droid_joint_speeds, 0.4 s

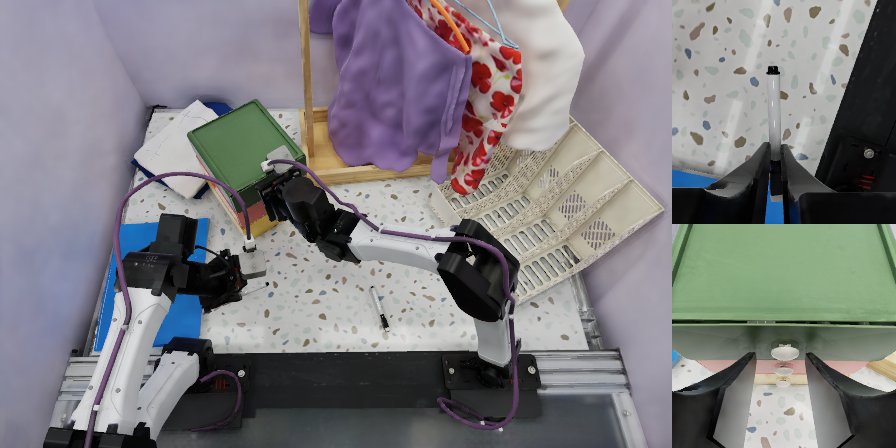R joints 58 113 79 18 23 5, 355 155 193, 79 56 -25, 58 -82 2, 43. L joints -6 47 46 -71 36 60, 133 214 153, 19 -60 -78, -95 -30 1, 9. Camera -157 31 973, 48 -1 -88, -1 -100 1

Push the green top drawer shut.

[0.00, -0.01, -0.02, 0.00, 0.00, 0.00, 0.49, 0.00, 0.00, 0.00, 0.00, 0.00, 0.00, 1.00]
